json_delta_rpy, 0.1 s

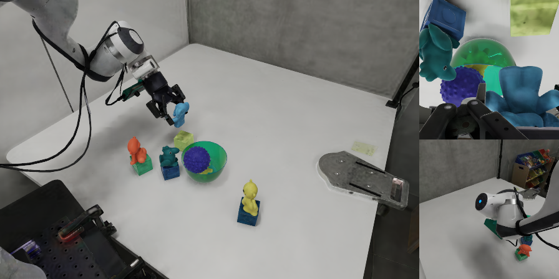R 594 197 154, 10 -67 -74, 98 18 -3, 72. Camera 146 -377 718, 53 51 -68, 69 -72 1

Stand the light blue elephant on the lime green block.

{"arm": {"position": {"x": 0.5, "y": 0.3, "z": -5.5}, "rotation": {"roll": -0.8, "pitch": -0.6, "yaw": -0.2}, "grip": 0.36}}
